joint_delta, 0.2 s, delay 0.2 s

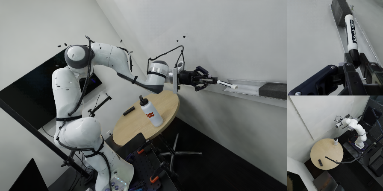R joints 48 34 -41 -119 -76 131 32, 640 -93 285, 40 -86 -32, -41 14 -90, 17. Camera 246 -612 647, 13 92 -36, 78 -32 -53

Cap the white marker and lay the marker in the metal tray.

R470513495501430532495483
